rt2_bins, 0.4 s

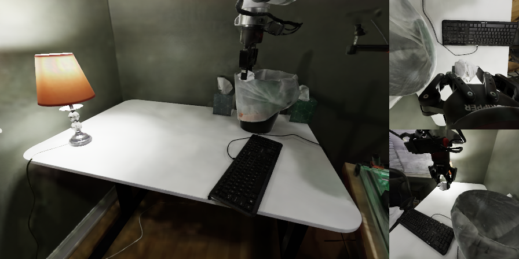R 510 -224 301, 0 0 -100, 6 100 0, 57. Camera 342 520 442, 41 -79 -45, -89 -47 1

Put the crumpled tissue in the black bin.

0 125 84 141 128 128 128 208
